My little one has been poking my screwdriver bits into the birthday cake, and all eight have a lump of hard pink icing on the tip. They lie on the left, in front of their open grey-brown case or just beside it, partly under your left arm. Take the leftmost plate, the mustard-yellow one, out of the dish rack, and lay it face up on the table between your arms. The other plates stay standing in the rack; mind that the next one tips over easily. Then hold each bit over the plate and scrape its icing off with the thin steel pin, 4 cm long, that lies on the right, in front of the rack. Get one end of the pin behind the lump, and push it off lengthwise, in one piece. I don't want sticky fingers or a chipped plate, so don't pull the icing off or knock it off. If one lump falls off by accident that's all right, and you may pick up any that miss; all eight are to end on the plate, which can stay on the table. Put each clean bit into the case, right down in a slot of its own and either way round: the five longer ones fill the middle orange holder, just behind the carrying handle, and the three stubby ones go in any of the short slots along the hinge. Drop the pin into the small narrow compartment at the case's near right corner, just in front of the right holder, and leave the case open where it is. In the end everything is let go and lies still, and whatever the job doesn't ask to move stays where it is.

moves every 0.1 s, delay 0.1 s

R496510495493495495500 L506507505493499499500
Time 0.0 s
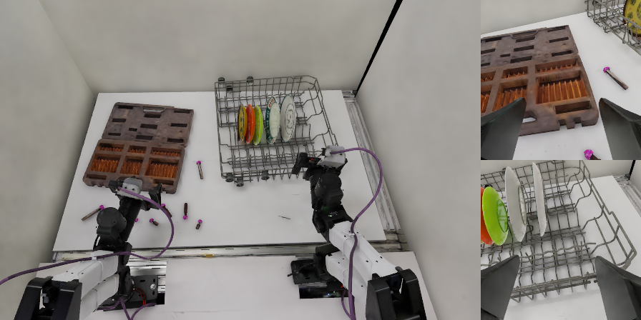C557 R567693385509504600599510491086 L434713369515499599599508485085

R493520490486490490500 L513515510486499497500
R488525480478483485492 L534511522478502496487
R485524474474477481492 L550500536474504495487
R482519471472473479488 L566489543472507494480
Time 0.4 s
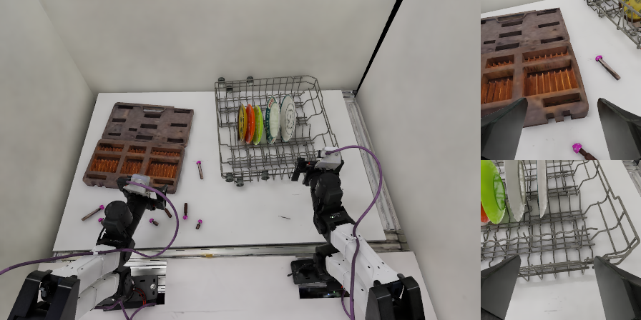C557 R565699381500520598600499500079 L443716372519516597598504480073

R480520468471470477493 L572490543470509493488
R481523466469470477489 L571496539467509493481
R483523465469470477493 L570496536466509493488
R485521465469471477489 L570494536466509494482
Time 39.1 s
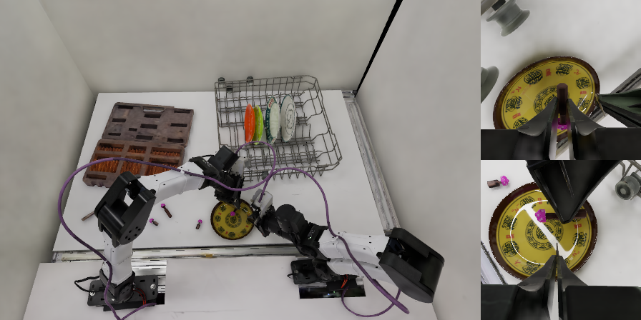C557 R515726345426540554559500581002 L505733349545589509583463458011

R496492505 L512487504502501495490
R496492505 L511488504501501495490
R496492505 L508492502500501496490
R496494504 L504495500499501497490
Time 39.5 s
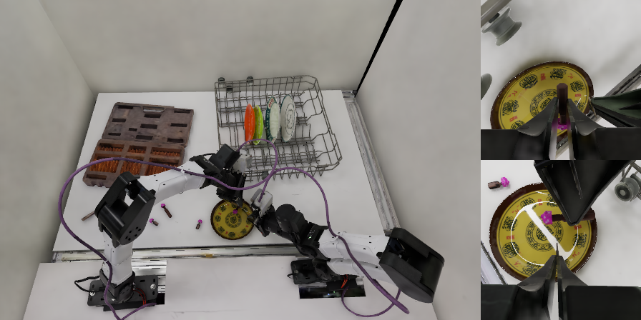C557 R515726345426539554559500581002 L508731351547588511582461457011

R498497502 L502498499
hold
hold
hold
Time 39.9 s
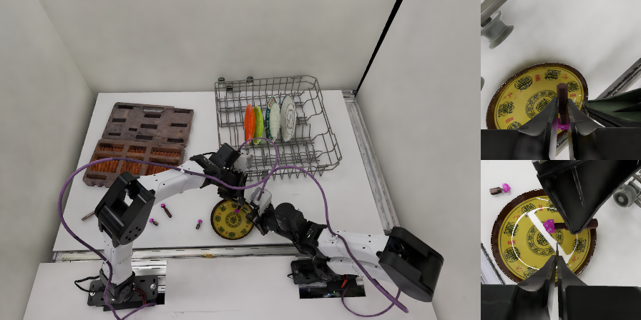C557 R514725346425539554559500581002 L509730350549587510580459457011

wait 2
R497499503
R493497506501500501499
R491499507
R490499506
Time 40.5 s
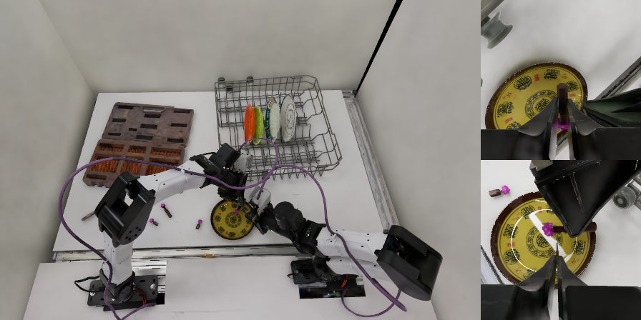C557 R513725347426539554559500581002 L509730350549587509580459457011

R491500505
R491497506502499503499
R490496506502499503499
R491497505502499503499
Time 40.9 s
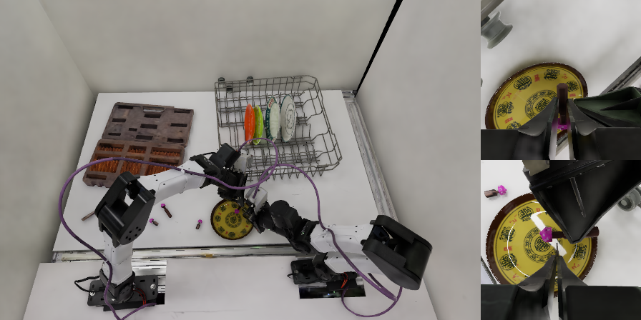C557 R511727348426541554559500580002 L509730350549587509580459457011

R491497504502499502499
R493499504
R495499502
R497500500
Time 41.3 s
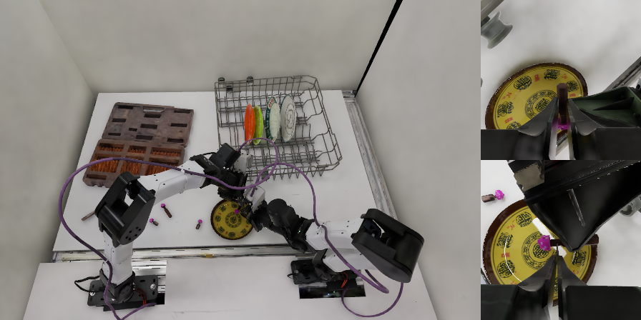C557 R510727350426540555560500580002 L509730350549587509580459457011

R498499499
R499498499
R498498497501498501499
R497498495
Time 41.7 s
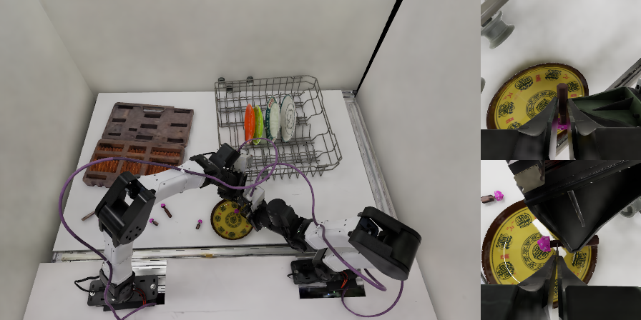C557 R509727350426540555560500580002 L509731350549587510581459457011

R495498493501496501499
R494498491501496501499
R491498487501494501499
R490498484501493501499
R489498482500492501499
R489498481500491501499 L501499501
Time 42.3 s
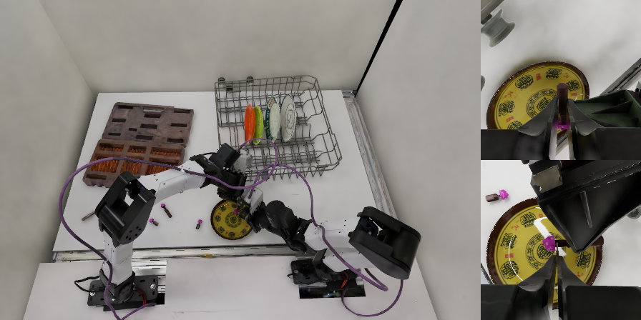C557 R508727348426540554558499581002 L508731350548587508581459457011

R487498478500490501499 L502498502
R486498476500488501499 L503498504
R485498473499487502499 L504498505503500499490
R485498474499487502499 L504497505503500498490
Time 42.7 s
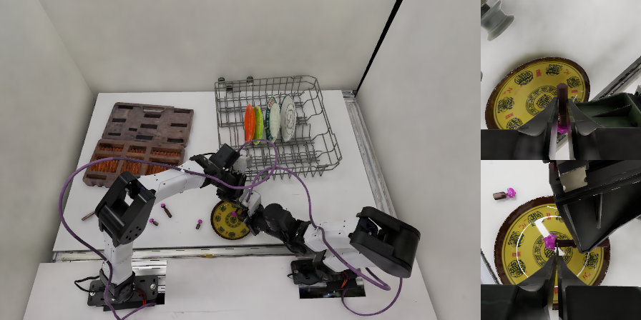C557 R506727345424540551555498583002 L508731349548587508581459457011

R488498478499489502499
R490498479500491501499 L497501498
R490498479500491501499 L496502497
R490498480500491501499 L496502497
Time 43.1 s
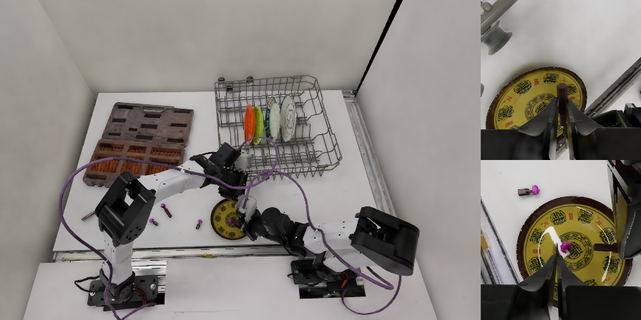C557 R503727339419540544547499588002 L510730351551586511580458456011

R494498486500494501499 L496502497
R495498487500494501499 L496502497
R494498487500494501499 L496502497
R494498486500494501499 L497501497
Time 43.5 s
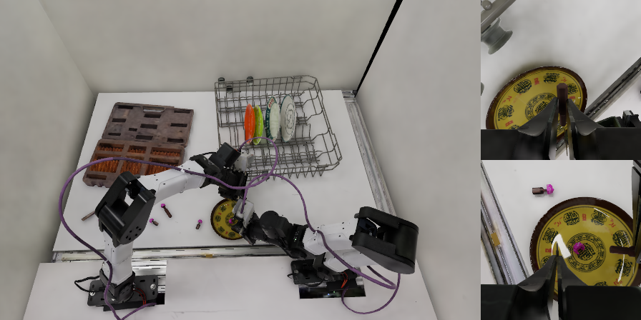C557 R502727336418540540543499590002 L510730351550586510580459456011

R494498485500493501499 L498501498
R494498485500493501499 L499500499
R495498486500494501499 L499500500
R495498488500495501499
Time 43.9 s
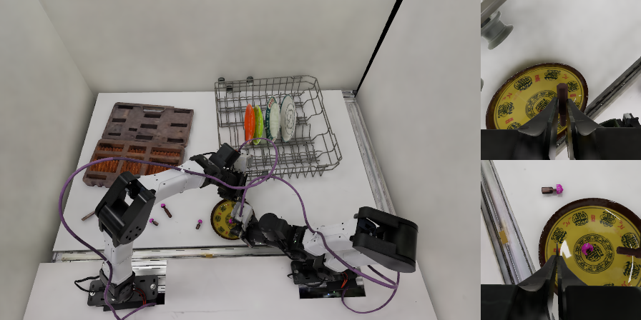C557 R501727333416540537540499592002 L509730350549587509580459457011

R496498491500496501499
R498499494500497501499
R498498495500497501499
R498498495500497501499
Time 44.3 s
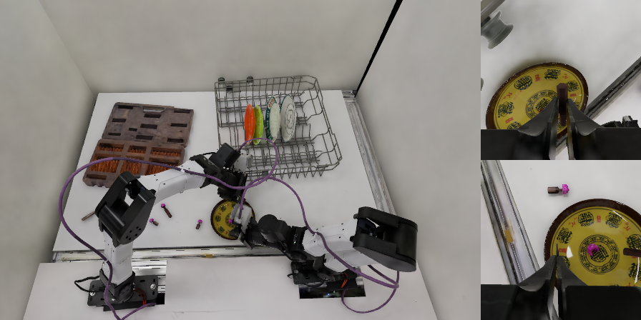C557 R500727332415540536538499592002 L509730350549587509580459457011

R498498495500497501499
R498499495500497501499
R498499495
R499499497
R500499498
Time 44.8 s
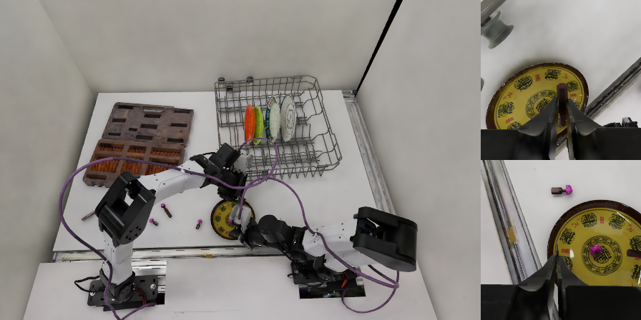C557 R500727331414539533536500593002 L509731350549587509580459457011

hold
hold
R501502500
R502503500
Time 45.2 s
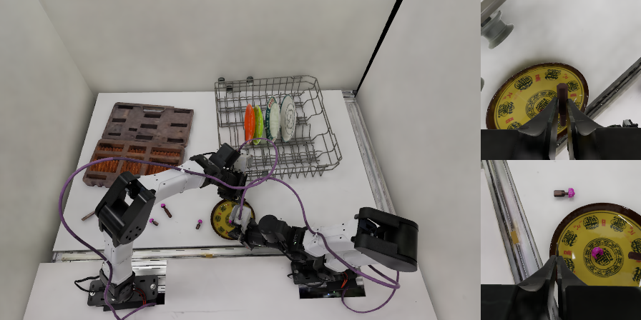C557 R499726331414538533536500593002 L509731350549587509580459457011

R502502500
R502503500
R502503500
R502503500
R502503500
R502503500
R502503500
R502503500
R502503500
R502503500
R501503500
R501502500
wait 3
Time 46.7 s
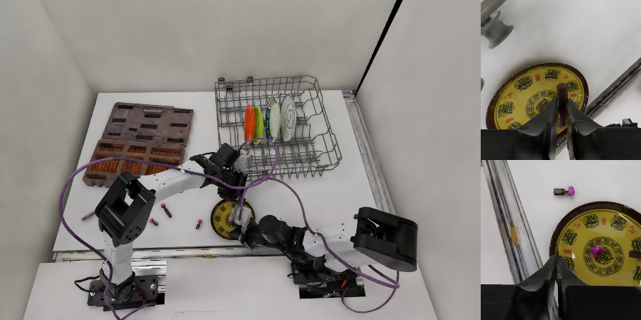C557 R500727331414539533536500593002 L509731350549587509580459457011

R505503503499502499499 L492494499501499503490
R510505506499504498499 L484489499501498506490
R516505510499507497499 L470478498502496509490
R519502513499508497499 L459469496502496510490
R521499516499509498499 L443470506504495511490
R523500517499509498499 L428478517505494512490
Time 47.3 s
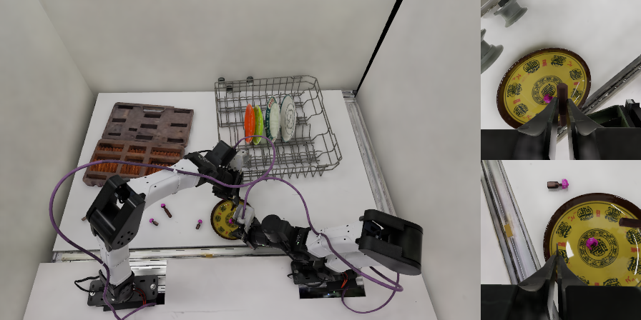C557 R503727333416539537540500592002 L501722350544589515584465459011

R523503515498509497499 L414493526505493515490
R523504513498508497499 L406506528503493517490
R519503512499507497499 L404514527502494518490
R517502511499507498499 L406514526501495517490
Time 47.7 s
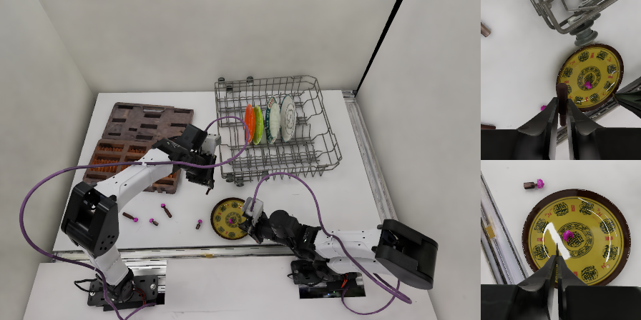C557 R509725338419538544548500588002 L480717362534590526591475466011

R511502508499505498499 L407512526502495516490
R507500506499504499499 L408510526502495516490
R505501504 L409507529503495515490
R504501503 L411505533504495515490
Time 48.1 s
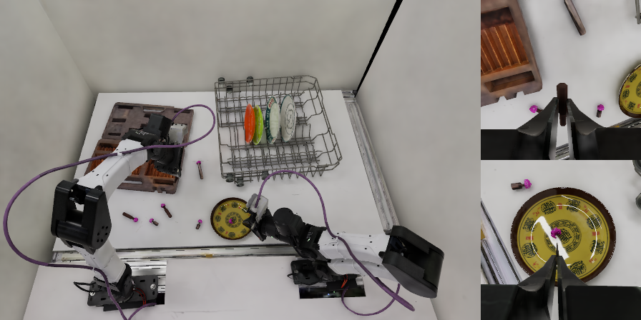C557 R511725340421538548552500586002 L449719374517592534597490478011

R503500503 L412504537505495514490
R503501502 L413507539504495514490
R503501502 L421515535503496511490
R502500502 L430519533503498508490
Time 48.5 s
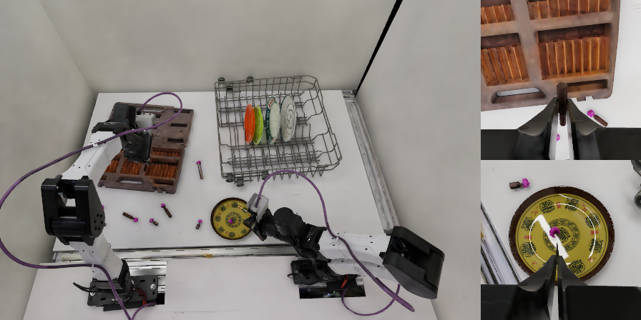C557 R512725341421539548552500585002 L422719386503591541599502489011

L446524527502500505490
L457527523501502503490
L469527518500503502490
R499498501 L476525514500503500490
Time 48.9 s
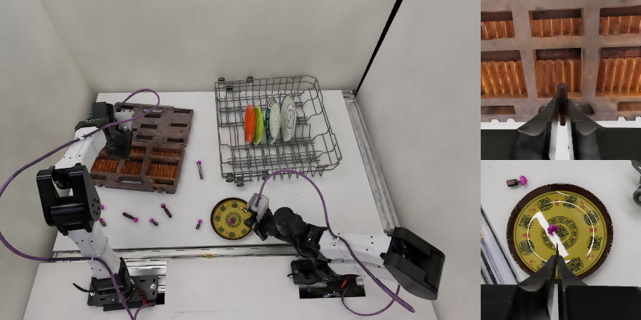C557 R512725341422540549553500585002 L406725392497591542600507493011

R498498500 L485520509499503500490
R498498500 L491515505498502499490
R498498500 L496510504
R498498501 L499508504
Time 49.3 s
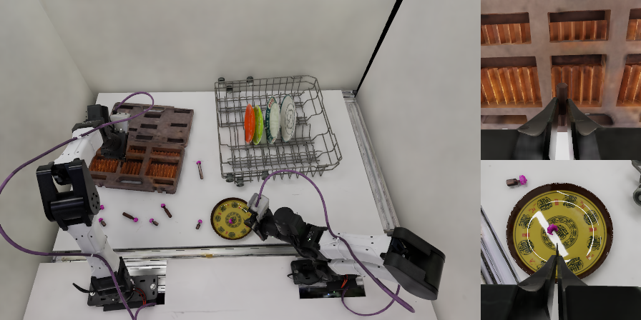C557 R512726341422540549553500585002 L402729393497591541599507492011

R498498501 L499508503
R498498500 L499509502
R498497500 L499509502
R498497501 L499509502
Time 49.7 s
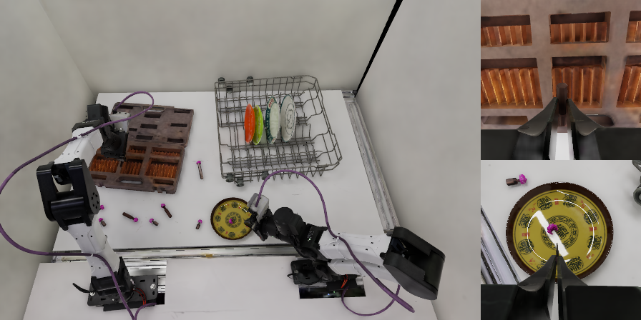C557 R512726341422540549553500585002 L402729393497591541599507492011

R499497501 L499508501
R499497501 L500505500
R498497501
R498497501
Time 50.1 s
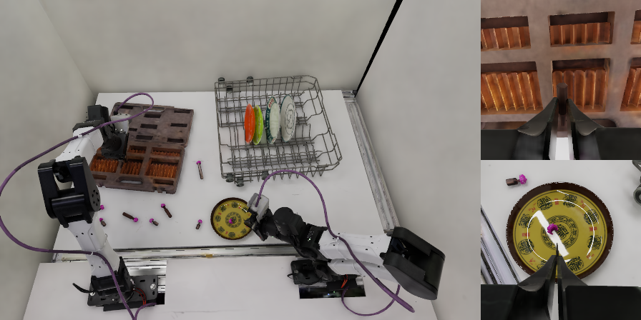C557 R512726341422540549553500585002 L402731393498592540599506491011

R498497501
R499498501
hold
hold
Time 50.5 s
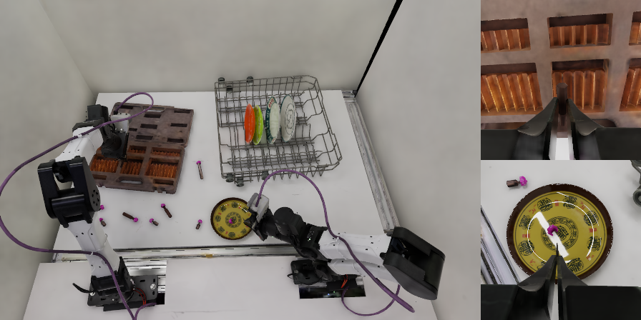C557 R512725341422539549553500585002 L402731394498592540599506490011

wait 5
L497505501501500500490
L495510502502500500490
L494513504
L494513503503500500490
L497517500
L500518497500500500490
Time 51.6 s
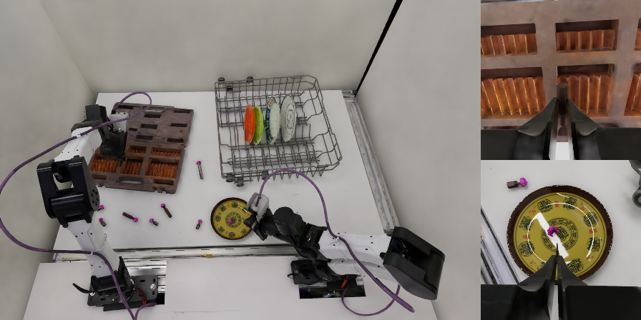C557 R512725341422539549553500585002 L400731395498591542599506491011

L501517497
L501516498
L501517497
L501517497
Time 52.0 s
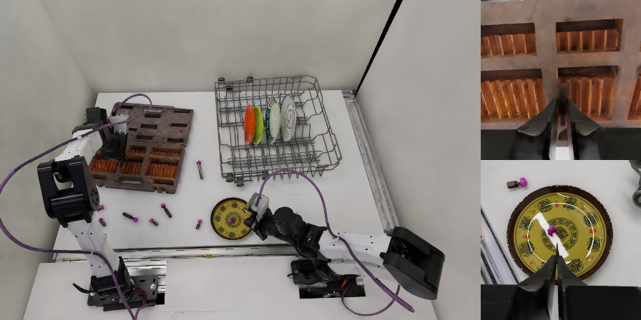C557 R512725341422539549553500585002 L400734395498590543599506491011

L501516497
L501513497498500500490
L501512496
L501511496
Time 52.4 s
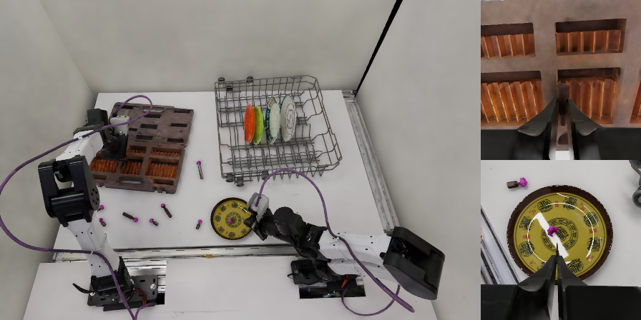C557 R512725341422539549553500585002 L400735395498590543599506491011

L501510496
L501509496
L501509496
L501509496
L501508497
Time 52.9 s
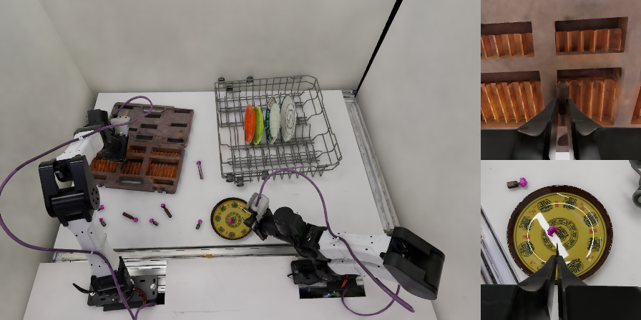C557 R512725341422539549553500585002 L400737394498591542599506491011

L500504499
hold
hold
L500501501500500500514
hold
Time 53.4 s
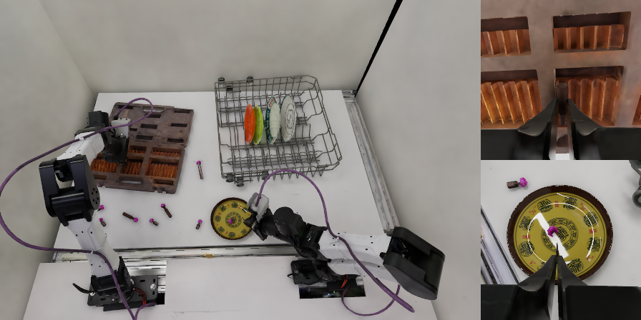C557 R512725341422539549553500585002 L400737394498591541599506491011

hold
L498501500500500501492
L498501500500499501491
L498501500500500501493
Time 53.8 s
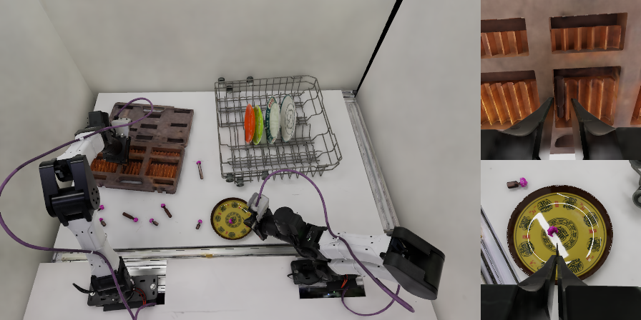C557 R512725341422539549553500585002 L401737394499591542599505491015

L498501499
L499501499
L499501499
L499501499
L499501499
L500493496498498501500
L501485494496497501500
L504471492496492500500
L507457490496487500500
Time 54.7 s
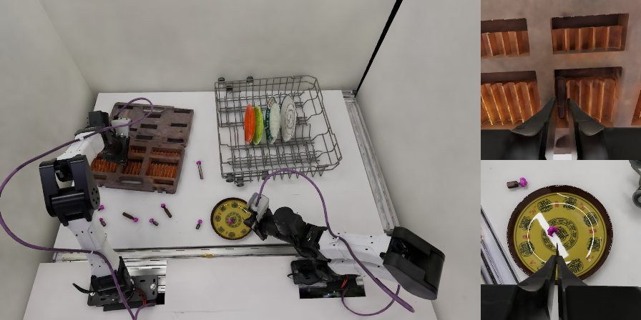C557 R512725341422539549553500585002 L400737393498592540599506492015

L522455479499474499500
L538456468503464500500
L555463448502456500500
L562473435501451499500
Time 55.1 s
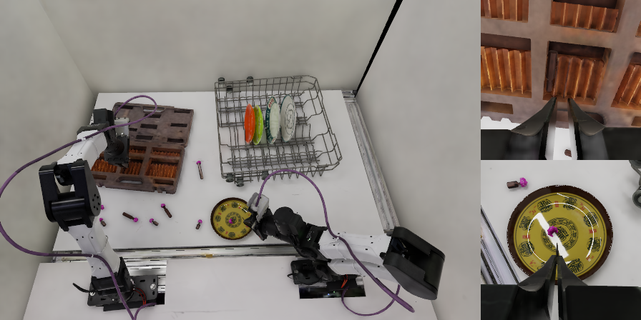C557 R512725341422539549553500585002 L408730386489593535599508511015

L560482434500450499500
L556489433499449499500
L550497444502457498505
L546503454504463498505
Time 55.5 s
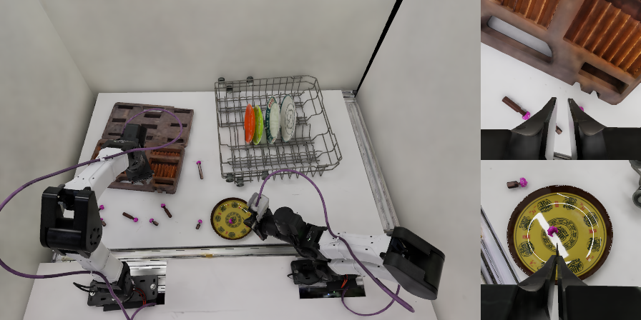C557 R512725341422539549553500585002 L431727366477594527588508546015

L535515465504475498513
L526522474503483499510
L516523481503489500512
L512519487504493500506
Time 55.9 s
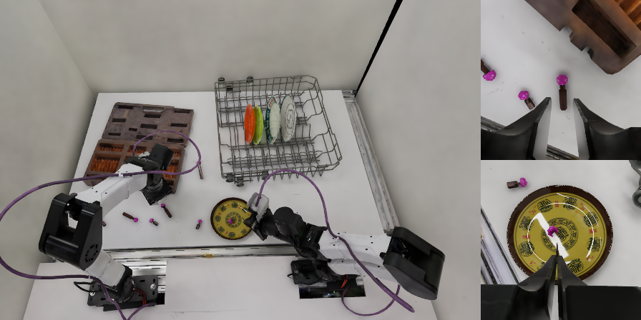C557 R512725341422539549553500585002 L445735352473594520578510561030

L508509494504495500506
L506503495502497500500
L503497499502497500500
L501496500502497500500
